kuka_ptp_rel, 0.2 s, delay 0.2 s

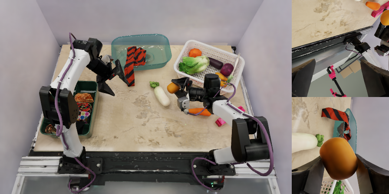R joints 7 82 39 10 -61 -100, 345 -128 173, 29 92 -27, 41 14 90, 55. L joints -11 110 105 -83 38 -29, 309 126 221, -10 -61 -78, 34 -76 55, 85. Camera -154 6 977, 48 0 -88, 1 -100 0

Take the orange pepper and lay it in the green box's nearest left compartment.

R: PTP_REL {A1 2.92, A2 1.35, A3 -2.33, A4 8.33, A5 0.61, A6 0.42}
R: GRIP(41.4)
L: PTP_REL {A1 -1.47, A2 1.02, A3 0.12, A4 0.96, A5 2.14, A6 -2.43}
L: GRIP(85.3)
